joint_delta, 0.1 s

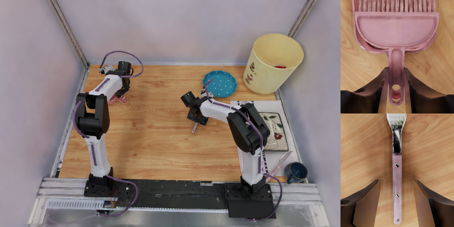R joints 36 114 74 -33 25 57, 354 -106 21, 46 -20 -87, -41 -91 0, 50. L joints -7 119 92 -38 -32 -48, 473 317 80, 41 49 -77, 76 -65 -1, 21. Camera -166 12 966, 51 3 -86, 2 -100 -2

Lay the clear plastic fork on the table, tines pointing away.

R501520496517497491501 L498504463539489492479
